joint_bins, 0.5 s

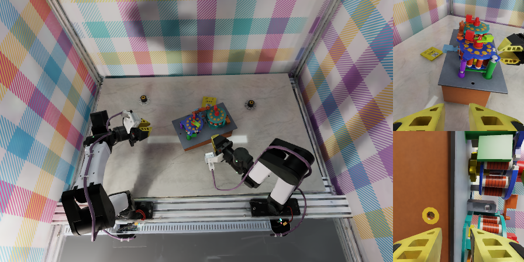R joints 46 99 11 79 10 -88, 279 -61 102, 80 58 -15, 12 9 99, 25. L joints 12 67 44 -25 67 46, 288 209 212, 44 -84 -31, -88 -47 1, 19. Camera -162 21 959, 49 -1 -87, -2 -100 -1

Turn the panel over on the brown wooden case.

121 137 135 130 113 121 64 128 128 128 128 128 128 49
